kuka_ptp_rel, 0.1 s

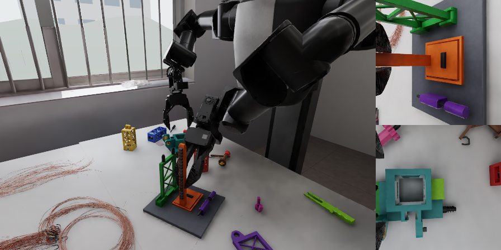R joints 89 -70 -50 -147 -18 44 33, 177 -323 80, 9 24 -97, 94 -35 -1, 83. L joints 100 175 45 -107 -64 62 -95, 406 19 91, 65 26 -71, -37 93 0, 18. Camera 712 435 479, -57 -73 -38, -79 61 1

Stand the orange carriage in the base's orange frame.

R: GRIP(82.2)
L: PTP_REL {A1 0.01, A2 -0.01, A3 0.03, A4 -0.01, A5 -0.05, A6 -0.04, A7 -0.06}
L: GRIP(2.9)
